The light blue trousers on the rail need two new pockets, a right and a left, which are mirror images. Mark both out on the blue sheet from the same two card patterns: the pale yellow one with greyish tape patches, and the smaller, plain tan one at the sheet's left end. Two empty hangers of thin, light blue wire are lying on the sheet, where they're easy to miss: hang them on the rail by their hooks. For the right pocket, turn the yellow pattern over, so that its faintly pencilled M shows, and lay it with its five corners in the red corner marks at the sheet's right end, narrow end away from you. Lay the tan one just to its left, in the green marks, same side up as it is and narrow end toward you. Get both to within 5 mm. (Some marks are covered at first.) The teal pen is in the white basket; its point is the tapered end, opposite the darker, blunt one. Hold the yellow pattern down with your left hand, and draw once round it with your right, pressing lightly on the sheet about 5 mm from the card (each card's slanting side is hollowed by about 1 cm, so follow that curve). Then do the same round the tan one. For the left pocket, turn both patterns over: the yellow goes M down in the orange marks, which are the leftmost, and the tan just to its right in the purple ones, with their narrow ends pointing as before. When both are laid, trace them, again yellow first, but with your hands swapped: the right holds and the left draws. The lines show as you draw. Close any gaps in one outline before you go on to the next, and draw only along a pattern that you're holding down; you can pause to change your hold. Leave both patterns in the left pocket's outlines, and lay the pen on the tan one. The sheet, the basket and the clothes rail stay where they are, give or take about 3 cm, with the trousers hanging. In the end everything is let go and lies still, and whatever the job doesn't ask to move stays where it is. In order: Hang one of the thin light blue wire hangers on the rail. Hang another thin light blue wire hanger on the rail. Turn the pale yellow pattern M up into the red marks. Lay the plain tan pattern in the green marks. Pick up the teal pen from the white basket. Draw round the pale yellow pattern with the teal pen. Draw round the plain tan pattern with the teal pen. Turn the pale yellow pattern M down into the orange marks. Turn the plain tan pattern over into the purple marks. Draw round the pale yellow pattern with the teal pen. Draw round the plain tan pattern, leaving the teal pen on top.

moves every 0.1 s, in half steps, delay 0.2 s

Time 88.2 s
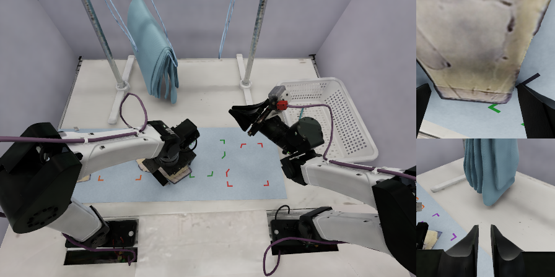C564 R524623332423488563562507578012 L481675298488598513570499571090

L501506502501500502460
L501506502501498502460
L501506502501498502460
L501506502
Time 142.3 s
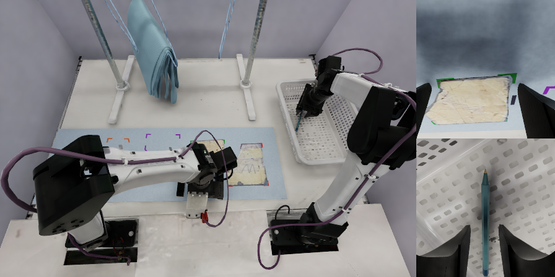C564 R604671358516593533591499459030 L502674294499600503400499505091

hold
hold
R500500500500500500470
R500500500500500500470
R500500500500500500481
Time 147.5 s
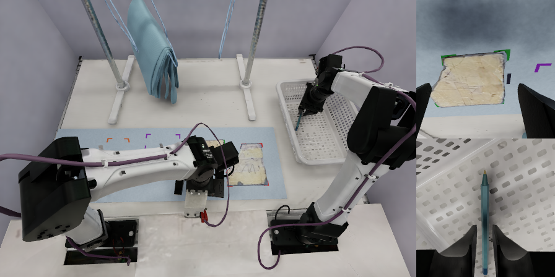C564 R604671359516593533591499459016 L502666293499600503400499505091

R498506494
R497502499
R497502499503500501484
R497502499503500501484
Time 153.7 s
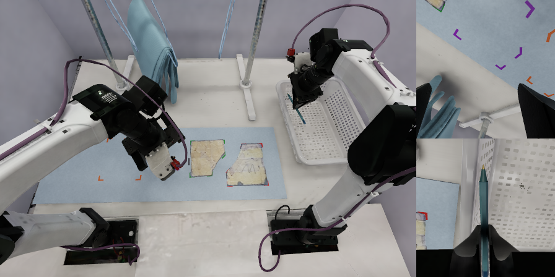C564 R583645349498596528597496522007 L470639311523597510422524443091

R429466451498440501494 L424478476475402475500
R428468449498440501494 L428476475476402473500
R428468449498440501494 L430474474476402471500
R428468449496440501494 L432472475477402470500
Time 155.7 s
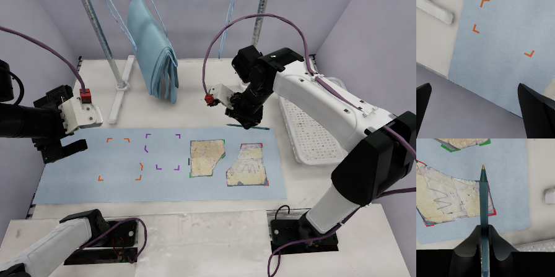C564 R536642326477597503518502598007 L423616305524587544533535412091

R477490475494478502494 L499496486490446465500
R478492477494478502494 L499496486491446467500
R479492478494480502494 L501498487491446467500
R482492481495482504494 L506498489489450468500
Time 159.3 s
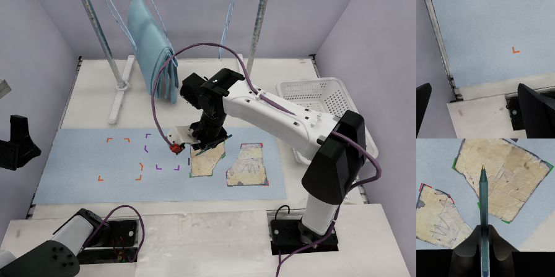C564 R508647308479596481448506585007 L401605291498579562597515484091

R443520449497446503494 L475478458508450482500
R444522447497446503494 L475480458508450482500
R448522445495446504494 L477480459508450482500
R450524444495448504494 L479482457508450482500
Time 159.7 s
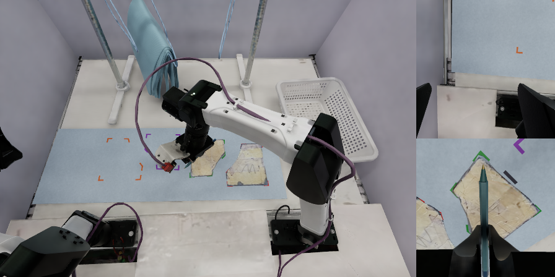C564 R498651302483595475428505569007 L394602285485577562599510512091

R449524443495448504494 L479482457510450481500
R452526439495448504494 L478482455510450481500
R451524436496446506494 L480482454510452481500
R454526432495446504494 L480482454511454485500
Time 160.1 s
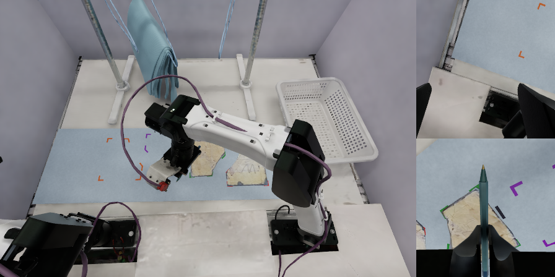C564 R489655295488595471413504549007 L388599278473576559592503539091

R458526431495446504494 L479484452510454487500
R459526428495446504494 L483484451510454487500
R462528427495446504494 L483484451512454487500
R479518448494462502494 L492488469509468490500
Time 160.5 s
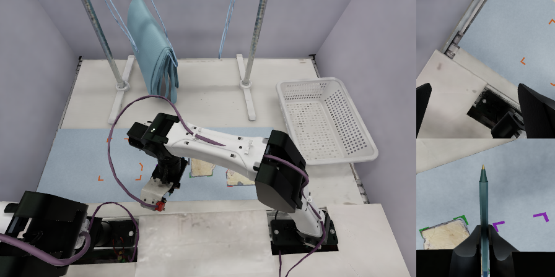C564 R480660285493594468403501525007 L383597269462575554578496562091

R482520454496468501494 L501494487507482491500
R485522461496472501494 L510496503504496494500
R487518467496476501494 L510496504
R492526473497484499494 L509496505
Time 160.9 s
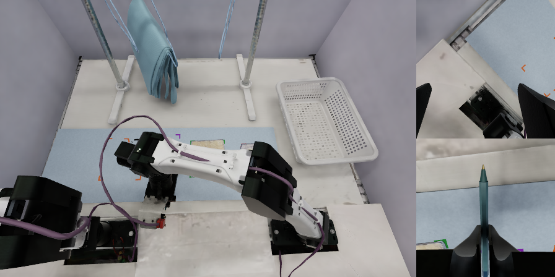C564 R476663277497594466400499506007 L380595263455575549566491575091

R498528479497492497494 L509496505
R501528487 L508498503
R503524490 L505498502
R507526491 L503500503
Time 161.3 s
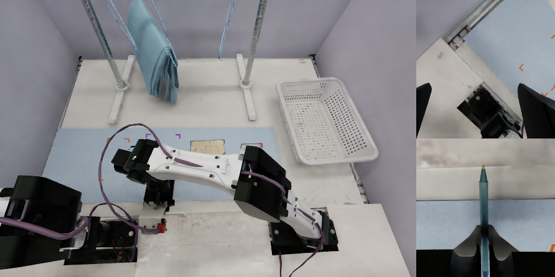C564 R474667274500594466400499498007 L380595264455575549565489575091

R513530489496500495494
R515534488495500493494
R516538487495500493494
R515536488495500493494
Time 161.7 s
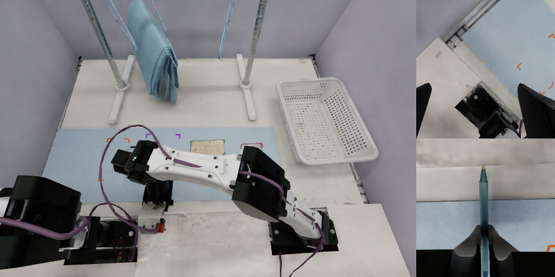C564 R472668275498594466400497498007 L381595264456575550565488575091

R515532488495500493494
R515526488495500493494
R516520487495500493494
R519516488495500493494
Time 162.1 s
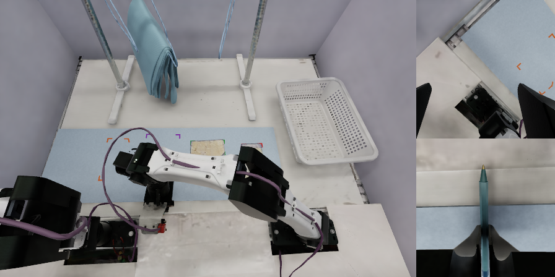C564 R472671274498594466400497498007 L381595264456575550566488575091

R519516488495500493494
R519516488497498493494
R515510490498498494494
R508504493
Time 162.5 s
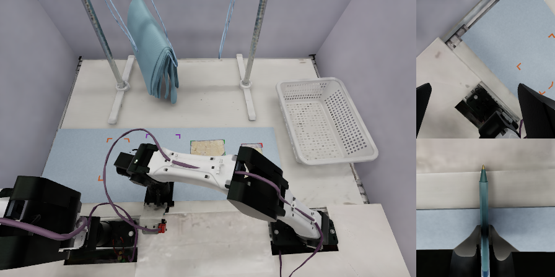C564 R473673274499594465400498498007 L381595264456575550566488575091

R504502494
R503500497
hold
hold
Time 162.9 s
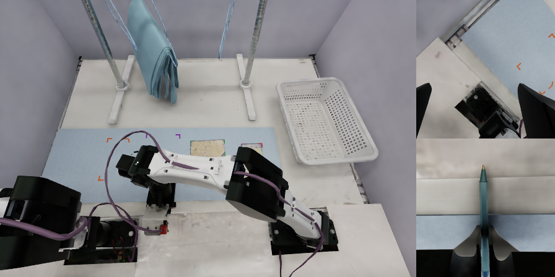C564 R474674273500594465400500498007 L381595264456575550566488575091

R502498499499500498534
R502498499499500498534
R502498499500500500529
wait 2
R499496503
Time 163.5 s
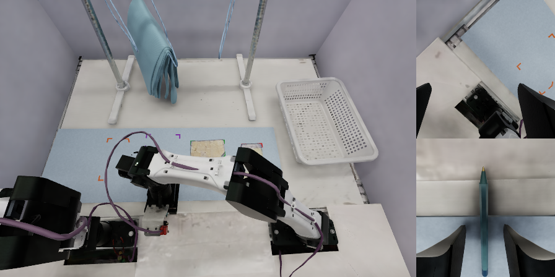C564 R474674273501593464400500498040 L381595264456575550566488575091

hold
R500478500
R499460498
R501450480509502501500
R499442466515502500500
R493446472515544490500
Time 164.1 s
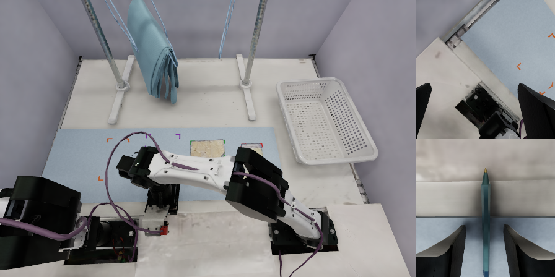C564 R475674272502593464400501497040 L381595264456575550566488575091

R495448487515588477500
R498458512511628463500
R494466524511650457500
R501486523508660450500
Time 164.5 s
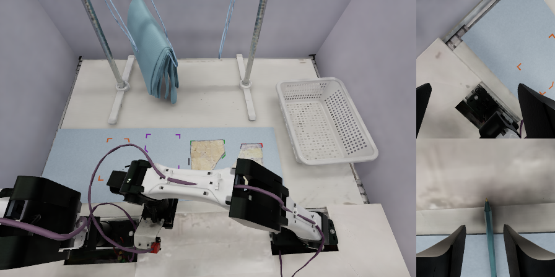C564 R475670265504594467401508513040 L381595264456575550566489575091

R514504520505666442500
R516504518504668440500
R511496517505668442500
R504490516507668446500
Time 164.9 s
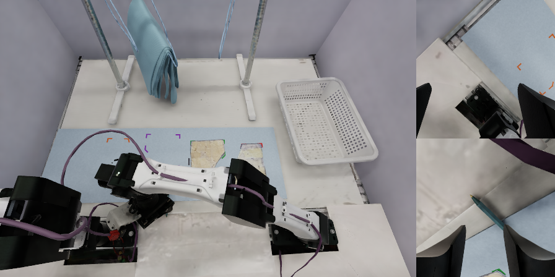C564 R473667266501595468428523566040 L381595264456575550566489575091

R503490514507668446500
R501492513507666446500
R494494513507666446500
R491498514507666448500
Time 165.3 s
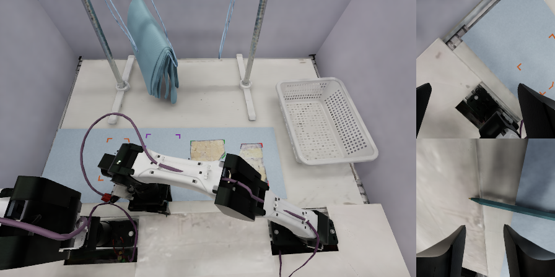C564 R476667266503594467509533594040 L381595264456575550566489575091

R493502516507666446500
R493502516507666446500
R482486520511666453500
R471474524515624473500
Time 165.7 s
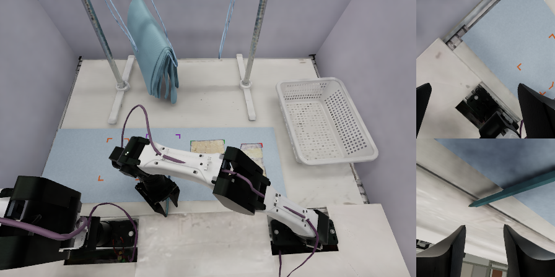C564 R478670265508593464578517561040 L381595264456575550566489575091

R466470528518582491500
R464480529517544504500
R474492527513524506500
R482498526511516506500
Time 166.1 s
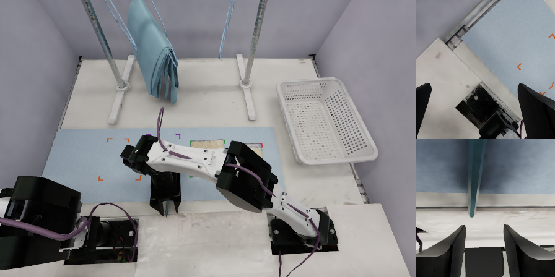C564 R478671264507593464599497512040 L381595264456575550566489575091

R484492526511510506500
R488492524511508506500
R488486524511508506500
R490486523511508506500
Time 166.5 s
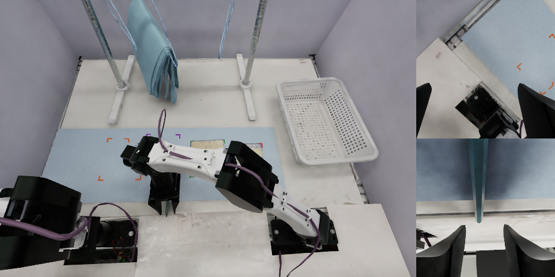C564 R477672265505593464600497507040 L381595264456575550566489575091

R492486523510506504500
R492484523510506504500
R492482523509506505500
R491482521507504506500
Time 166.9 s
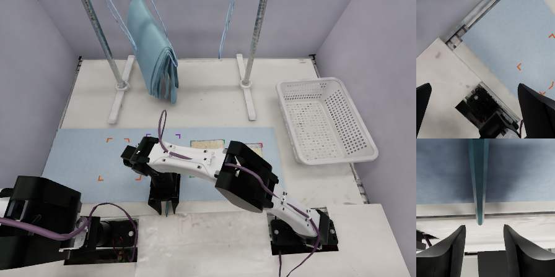C564 R476673265505593465600497506040 L381595264456575550566489575091

R491482516507502506500
R493488509504500505500
R494494502
R495498498
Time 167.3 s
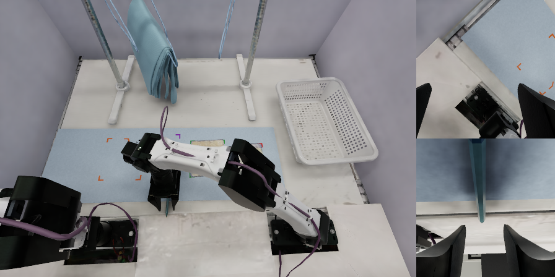C564 R476671267503595468600498503040 L381595264456575550566489575091

R497500497
R495500498
R497500497
R497500497
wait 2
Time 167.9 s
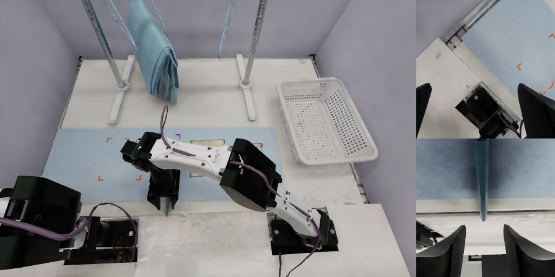C564 R475670268502595468600499503040 L381595264456575550566489575091

hold
R500508500
R498516501
R498522501
R500528500
R504530500
R508534499
